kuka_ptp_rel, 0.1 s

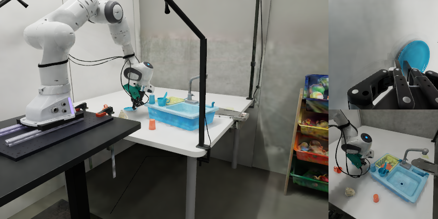R joints -4 54 3 -102 56 151 -36, 624 51 30, 13 45 -88, 24 85 47, 12. Camera -643 -901 468, 84 47 -28, 49 -87 0

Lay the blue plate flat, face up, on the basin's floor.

PTP_REL {A1 0.02, A2 0.17, A3 0.05, A4 0.15, A5 -0.02, A6 0.06, A7 0.03}
GRIP(12.0)
